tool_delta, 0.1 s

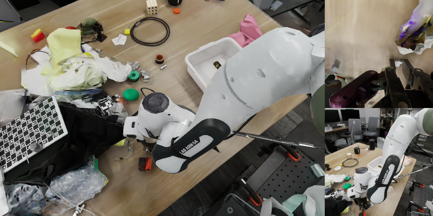R -60 812 221, -13 99 -11, 66 0 -76, 14. Camera 826, 0 89 45, 100 0 0

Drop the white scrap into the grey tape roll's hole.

R501502498500500500486
